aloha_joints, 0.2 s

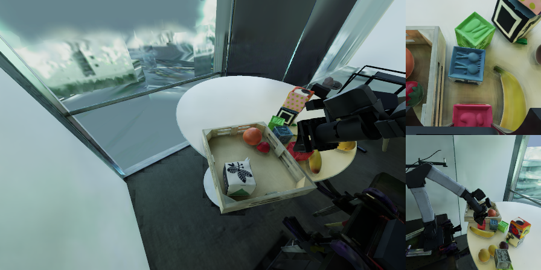R joints 0 89 50 -17 16 19, 341 -34 57, 53 -27 -80, -42 -91 3, 46. Camera 307 422 423, 58 -39 -72, -56 -83 0
[-0.007, 1.548, 0.864, -0.297, 0.272, 0.334, 0.62]

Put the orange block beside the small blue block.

[-0.007, 1.532, 0.881, -0.274, 0.273, 0.343, 0.48]
